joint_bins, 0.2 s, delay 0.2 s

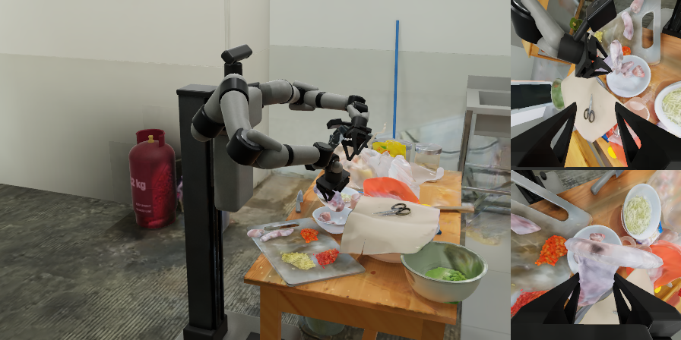R joints -51 49 -68 -121 -20 -7 -60, 377 22 147, -8 42 -90, 46 82 34, 47. L joints -11 75 -2 -131 10 -34 -69, 422 115 268, 2 -68 -73, -50 63 -60, 60. Torso joints 600. Base. Camera 735 -1678 865, -33 88 -34, 94 35 0

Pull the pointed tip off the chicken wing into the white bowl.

135 136 140 145 150 86 128 116 126 118 120 123 119 112 130 132 128 128 128 128
